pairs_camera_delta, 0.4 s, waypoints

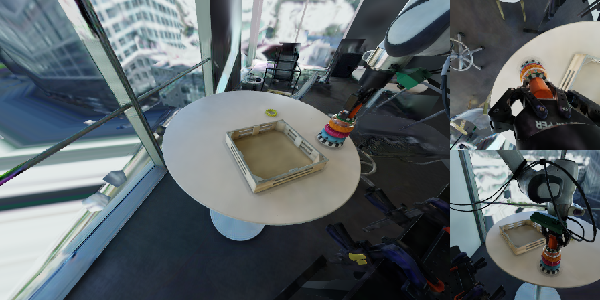R 493 -143 563, -1 70 72, -85 37 -37, 59. Camera 446, 1 -69 -72

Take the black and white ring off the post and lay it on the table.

position x=+0 y=-39 z=-39 grip=-40
